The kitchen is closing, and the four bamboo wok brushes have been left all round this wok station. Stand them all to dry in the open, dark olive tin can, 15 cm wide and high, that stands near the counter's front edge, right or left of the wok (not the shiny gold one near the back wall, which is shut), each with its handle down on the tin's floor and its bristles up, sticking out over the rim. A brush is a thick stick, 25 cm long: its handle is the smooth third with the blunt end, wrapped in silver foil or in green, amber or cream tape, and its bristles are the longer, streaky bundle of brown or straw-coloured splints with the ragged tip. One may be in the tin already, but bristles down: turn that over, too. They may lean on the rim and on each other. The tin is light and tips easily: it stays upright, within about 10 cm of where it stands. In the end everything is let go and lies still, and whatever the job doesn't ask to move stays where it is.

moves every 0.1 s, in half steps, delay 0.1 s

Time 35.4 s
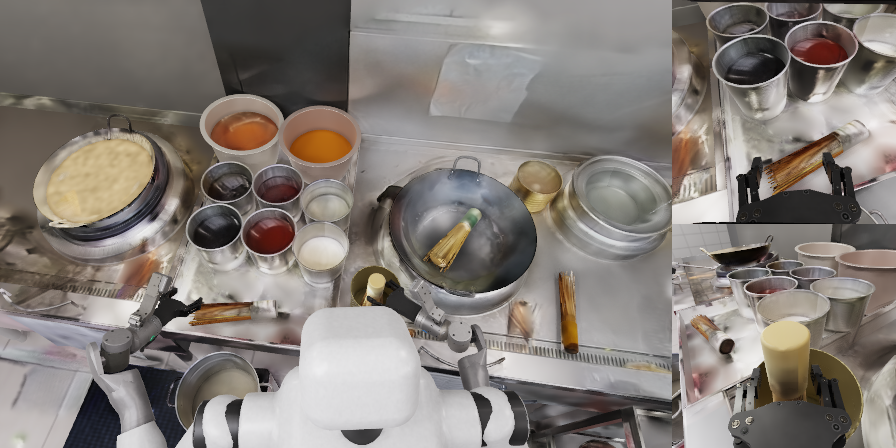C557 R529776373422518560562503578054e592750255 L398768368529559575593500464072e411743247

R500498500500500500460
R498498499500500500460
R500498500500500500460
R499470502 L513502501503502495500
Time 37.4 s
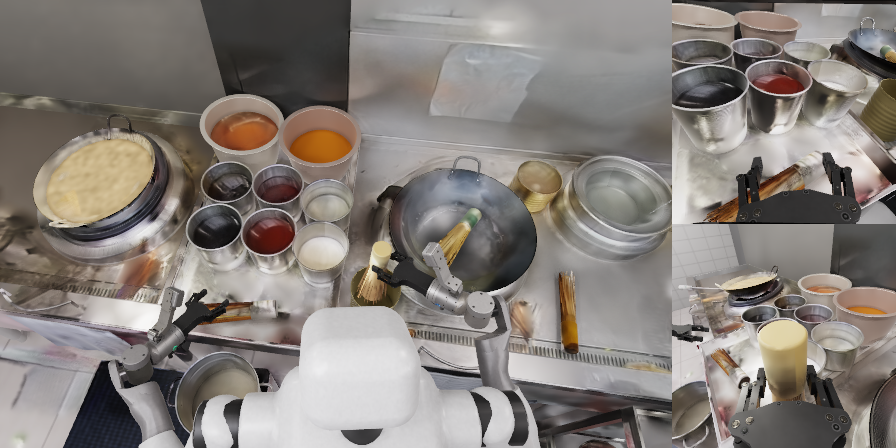C557 R528731375421516559560509579048e597750263 L418770368550534580586482453072e421748243

R501458523498500524490 L532506500507502488500
R499470527493500533490 L542502499512504484500
R499476527490500538490 L548504497511504481500e518504492
R496482523489500540490 L547504499511504481500e514502492
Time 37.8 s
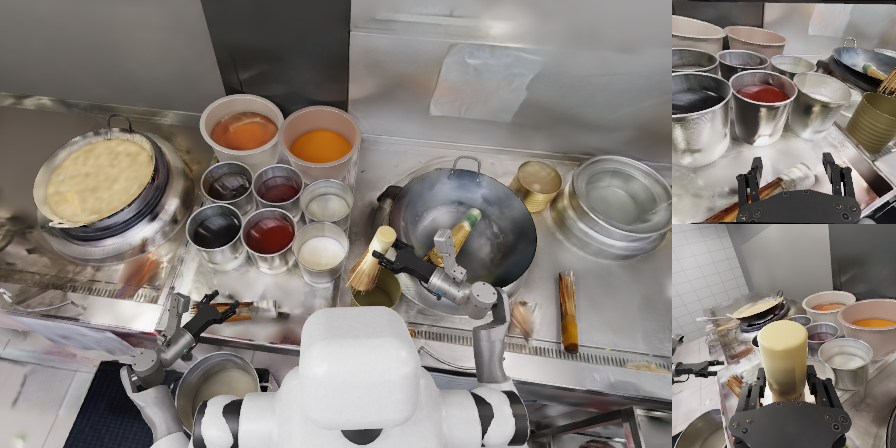C557 R527722380419502558557523579048e591754268 L425771368555523580583477449072e425750243

R493490521488502537490 L549506495510504483500
R492494518488502537490 L549504495510504483500
R493496517487502539490 L548496497511504481500
R494500515486502538490 L547494499511504481500
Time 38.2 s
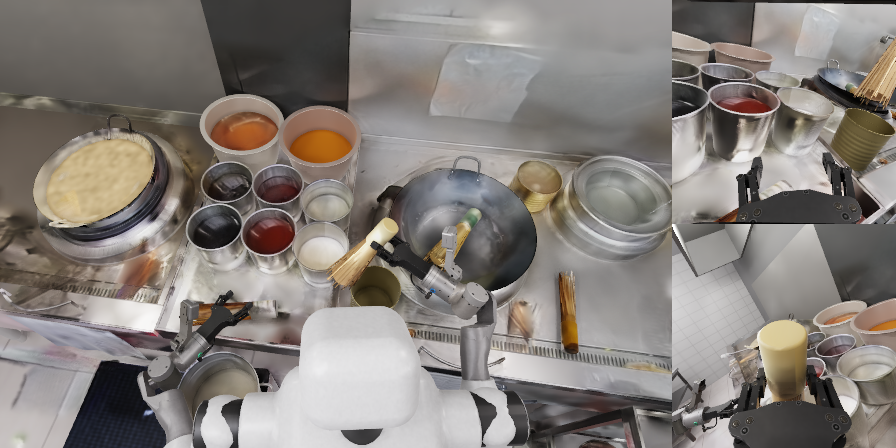C557 R526720383421485559548545575048e580757269 L435771367560509580578471445072e429751242

R494502515486502538490 L547490499511502481500e511502497
R494504515484502537490e468504491 L544484500511502481500e506498494
R497504514484502537490e480500491 L544486495509504484500
R495508513485500535490 L541480496511504485500
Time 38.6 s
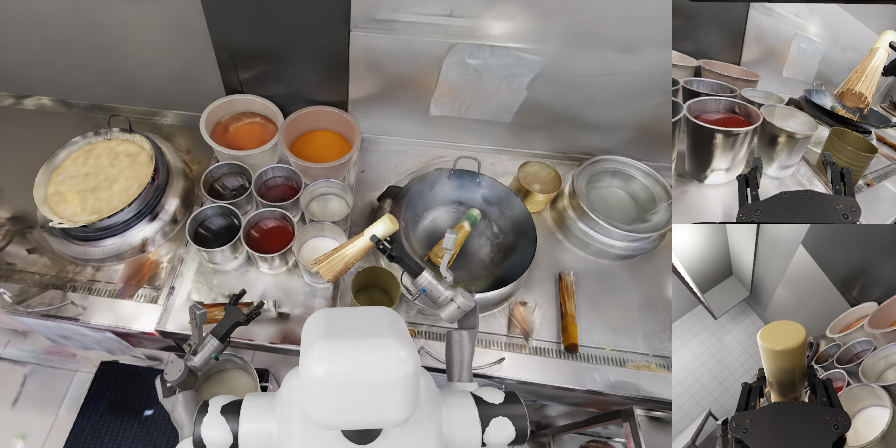C557 R525720387428470563534564569048e570759267 L444768367561494579573465441072e433752242

R495508513483500534490 L547466499515506481500
R495504513482500536490e480500491 L553458500517506478500e510504503
R495504513483500534490e494498490 L556454502517506478500e505502503
R493510512483500530490 L558456498515506478500
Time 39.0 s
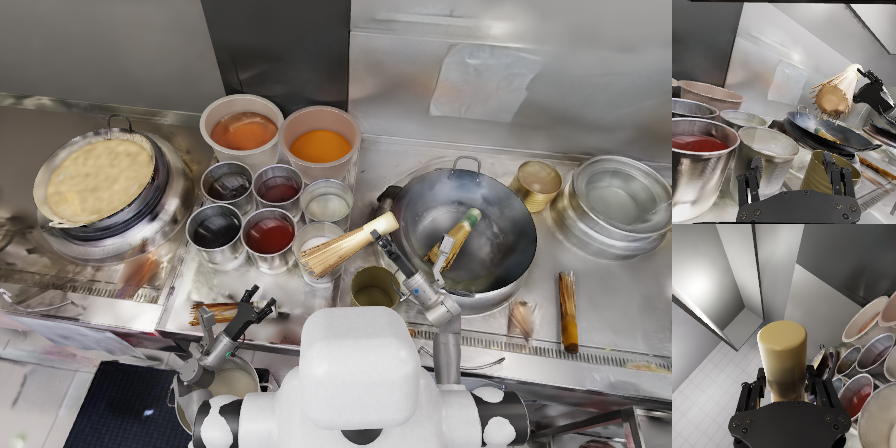C557 R524720390437461567516578560048e565759266 L454760366562477575565463434072e437753243

R496506507490500522490 L541466500511504485500
R497502505490500522490e507500495 L540462502511504485500e497502505
R500502509486500524490e513500493 L546450503514504483500e493502508
R493508508487498518490 L546460501512506486500
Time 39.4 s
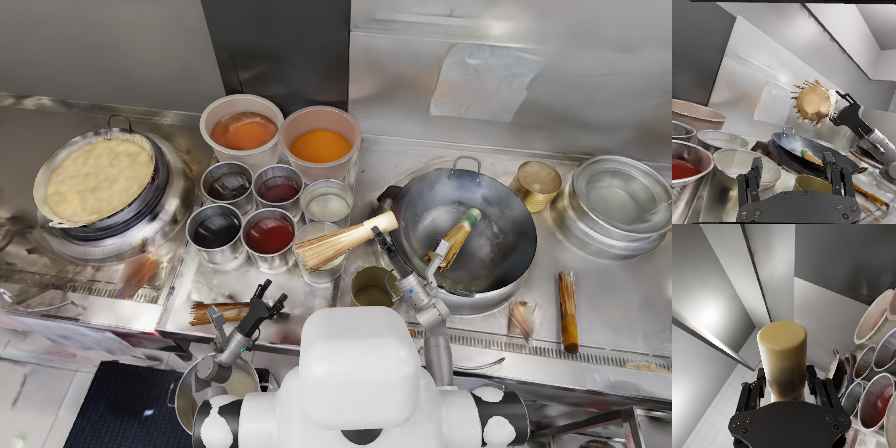C557 R524721392445456572501585553048e563759264 L462752366560462571559461429072e439754244

R497504510488500521490 L542456508511504485500
R497502510487500527490e500500496 L546448512512504484500
R496502507489500524490e520500497 L541452509512504486500e493506517
R493506508487500518490 L538452514511502488500e485506519
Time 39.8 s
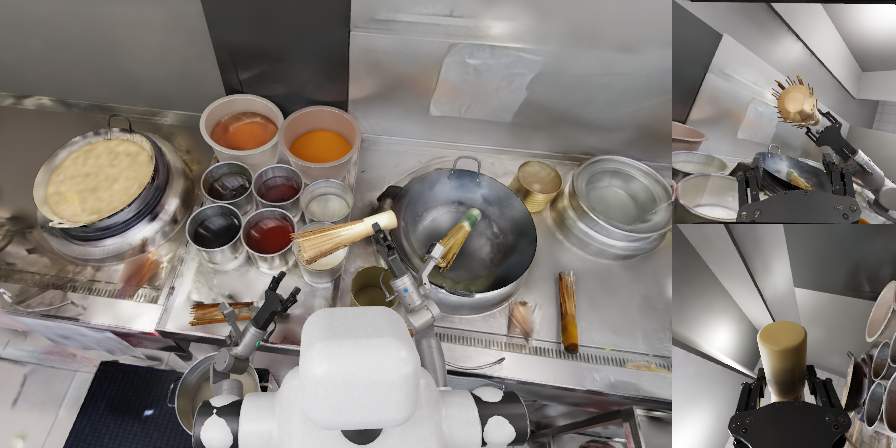C557 R524721394453454576486588545048e562759264 L471743368557450565552461424072e441756247

R494504510484500523490 L546452517509504489500
R496500507487500523490e503500499 L540452515509504489500
R498498508489500524490e517500503 L533452519508502491500
R493500508488500521490 L531454522507502492500e498508529
